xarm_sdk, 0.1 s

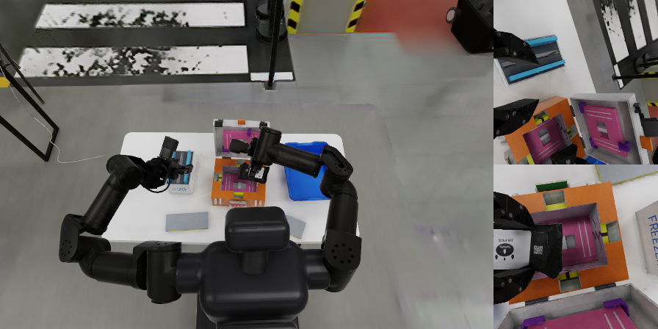R 488 -32 151, 4 15 -99, 97 -25 0, 58. L 474 254 270, 59 -24 -77, -41 -91 -3, 54. Camera -129 30 1339, 49 -3 -87, -3 -100 2
right.set_servo_cartesian([488.3, -32.1, 150.9, 179.8, -9.2, 75.4])
right.set_gripper_position(474)
left.set_servo_cartesian([474.2, 253.5, 270.2, -177.7, -39.5, -25.9])
left.set_gripper_position(438)

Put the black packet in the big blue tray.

right.set_servo_cartesian([488.9, -75.0, 148.2, 179.9, -9.7, 63.4])
right.set_gripper_position(140)
left.set_servo_cartesian([474.4, 253.7, 270.4, -177.7, -39.5, -25.9])
